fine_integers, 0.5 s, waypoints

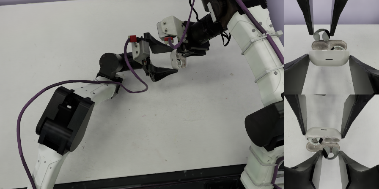R 436 -174 157, 5 51 -86, 99 6 9, 27. L 425 -144 118, -4 -97 22, -100 4 0, 68. Camera 135 -11 771, 27 -3 -96, -11 -99 0
43579,-17427,15736,-18668,-20211,-6028,2651,42521,-14376,11825,10177,-10557,12766,6817

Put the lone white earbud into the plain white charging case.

44007,-16240,13928,-18339,-20237,-5921,2176,42481,-14373,11997,10136,-10584,12777,2746
